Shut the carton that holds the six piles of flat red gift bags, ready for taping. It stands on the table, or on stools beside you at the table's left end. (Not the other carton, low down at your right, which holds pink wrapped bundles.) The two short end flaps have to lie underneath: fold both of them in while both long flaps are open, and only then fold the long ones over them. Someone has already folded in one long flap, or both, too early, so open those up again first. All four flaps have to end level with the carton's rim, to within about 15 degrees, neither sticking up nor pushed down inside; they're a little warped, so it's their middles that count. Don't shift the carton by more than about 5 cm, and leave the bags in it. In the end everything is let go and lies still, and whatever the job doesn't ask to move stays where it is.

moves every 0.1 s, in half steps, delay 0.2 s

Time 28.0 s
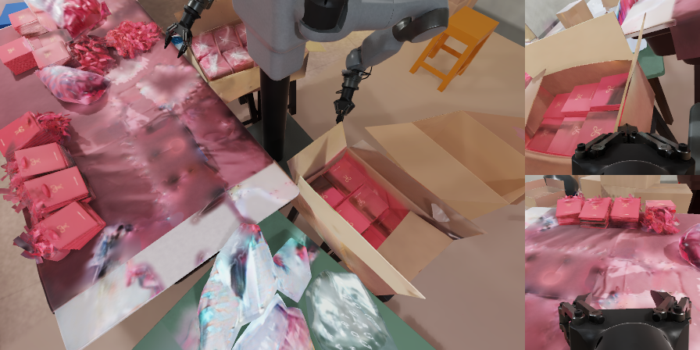C564 R399699495444556439426499567090e518634588 L582747426475558422424538553000e624625444

L541480447499484497500
L536484447498488499500
L536494447497488496500e501478503
L541502443498484495500e500484509
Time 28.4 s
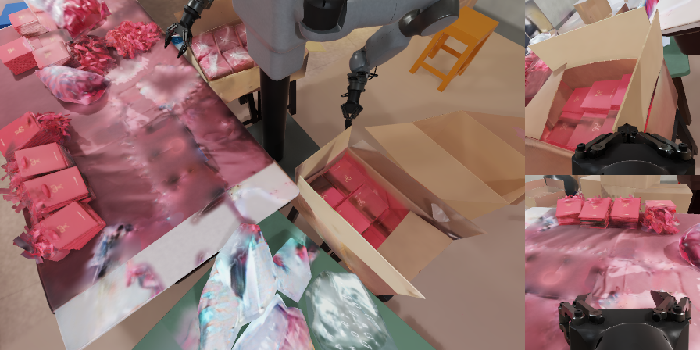C564 R399699495444556439426499567090e518634588 L590743416484558420420540545000e625618442

L541500447497484496500
L535510449497486496500
L539522446498486495500
L531524449497488496500
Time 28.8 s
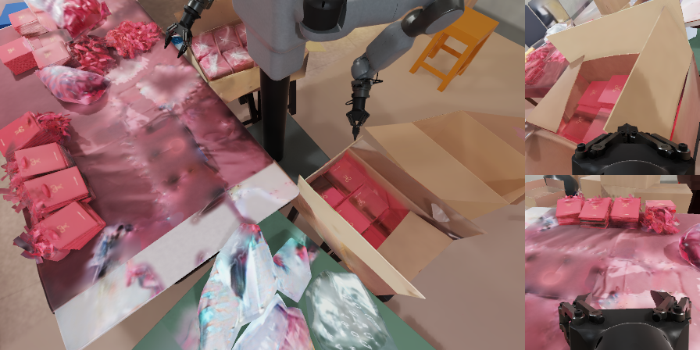C564 R399699495444556439426499567090e518634588 L598743406495558419417542536000e625616441

L528532454499488497500e497522514
L530544455501486494500e493530521
L528538458498486495500
L522546464500486496500
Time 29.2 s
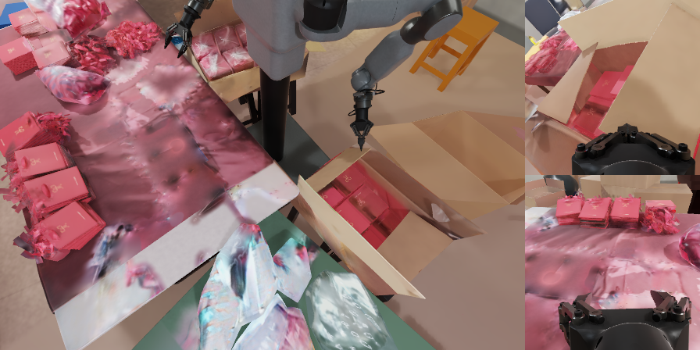C564 R399699495444556439426499567090e518634588 L605750397505558419415545527000e625620439

L522558469504486493500
L514552471503488495500e487548520
L508552477503490495500e484550525
L510558485503486495500
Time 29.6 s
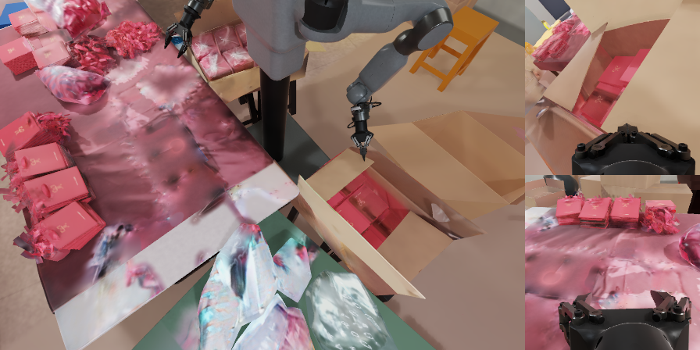C564 R399699495444556439426499567090e518634588 L610760390516559421415548519000e623629440

L506552490503488495500
L501540494502492497500
L497506505499492497500
L496476516497492496500
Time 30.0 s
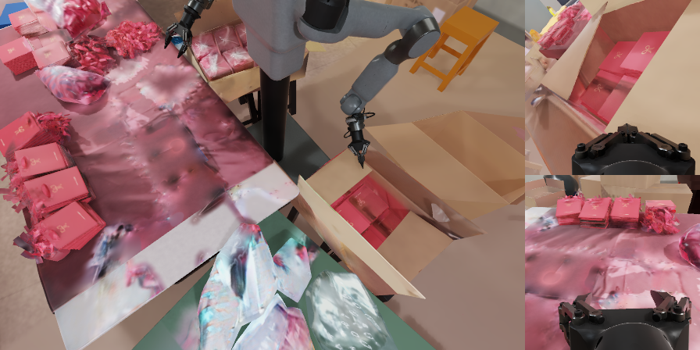C564 R399699495444556439426499567090e518634588 L611771388524561424415551514000e621638443

L489452537499492497500
L485442551502492497500e508460514
L484462566504490497500e504474514
L482486570507490499500
